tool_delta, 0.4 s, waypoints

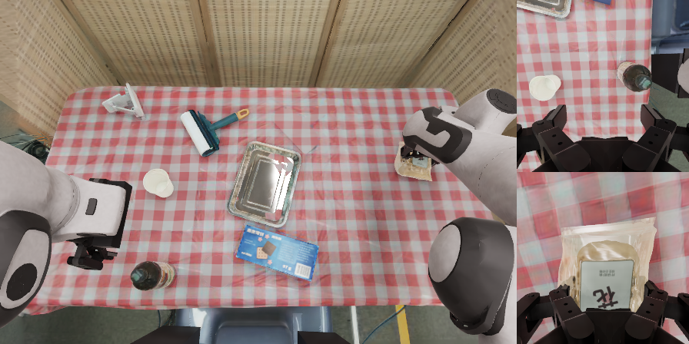R 503 803 333, 0 100 1, 98 0 -21, 70. L -261 535 81, 1 100 -1, -4 -1 -100, 85. Camera 837, 1 94 34, 100 -1 0

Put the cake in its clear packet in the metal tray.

R494500459500499500499
